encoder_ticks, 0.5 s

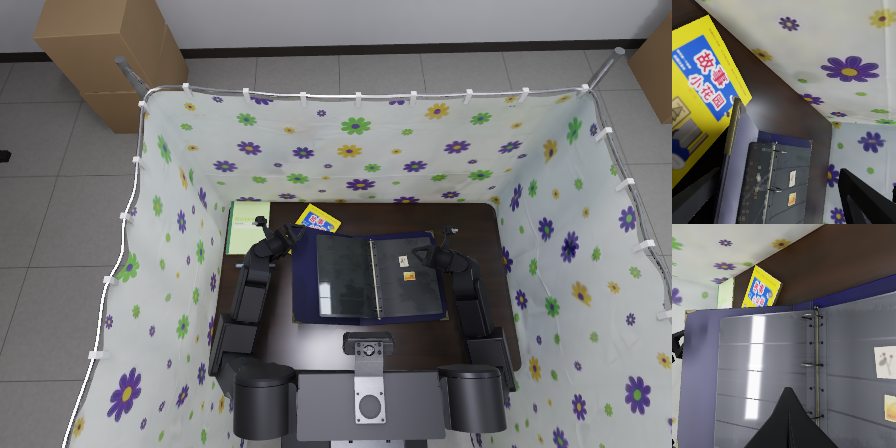R joints -8 27 4 -111 -75 -24 68, 411 -188 180, 47 69 -55, 6 -65 -76, 0. L joints 16 -25 -10 105 86 38 -51, 477 182 184, 61 -63 -49, 16 -50 85, 71. Camera 26 51 1289, 40 1 -92, -1 -100 -1
1959,2351,2098,783,1197,1772,2819,0,2231,1764,1932,3240,3022,2485,1466,71

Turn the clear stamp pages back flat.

1959,2351,2098,783,1197,1772,2819,0,2383,1871,1822,3324,2957,2681,1431,71
